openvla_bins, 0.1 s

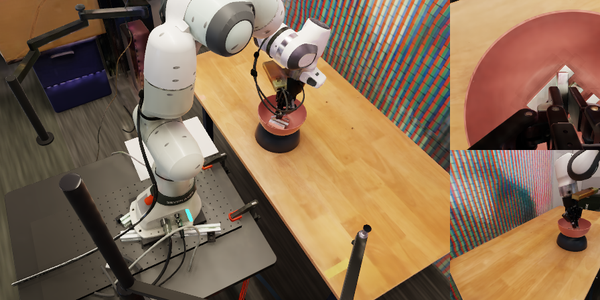R 188 -124 1320, -25 71 66, -22 -71 67, 9. Camera 1079, 0 -62 -79

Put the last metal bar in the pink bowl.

128 128 128 127 128 128 1
